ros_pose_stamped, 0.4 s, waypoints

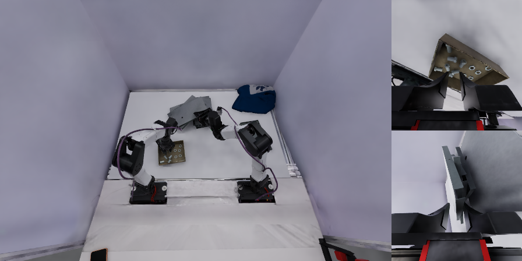R 445 22 112, 86 40 -32, -16 -38 -91, 37. L 216 213 49, 4 20 -98, 60 -79 -14, 31. Camera -167 40 969, 50 -1 -87, -1 -100 0
right_pose: {position: {x: 0.4453, y: 0.0224, z: 0.1118}, orientation: {x: -0.739, y: 0.334, z: -0.380, w: 0.445}}
right_gripper: {position: 0.0372}
left_pose: {position: {x: 0.2162, y: 0.2130, z: 0.0486}, orientation: {x: -0.944, y: -0.315, z: -0.050, w: 0.090}}
left_gripper: {position: 0.0313}

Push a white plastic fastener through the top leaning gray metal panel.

right_pose: {position: {x: 0.4453, y: 0.0224, z: 0.1118}, orientation: {x: -0.739, y: 0.334, z: -0.379, w: 0.446}}
right_gripper: {position: 0.0367}
left_pose: {position: {x: 0.2016, y: 0.2319, z: 0.0459}, orientation: {x: -0.934, y: -0.318, z: -0.081, w: 0.143}}
left_gripper: {position: 0.0322}
